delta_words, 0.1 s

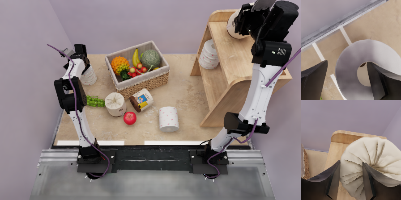R 350 401 582, -6 10 99, 98 -16 8, 36. L -463 836 668, -64 68 36, 49 0 87, 70. Camera 945, 0 88 48, 100 0 0

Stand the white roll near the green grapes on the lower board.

R up 2 near 4 tipaway 0 close 36 L right 0 tipaway 0 open 1
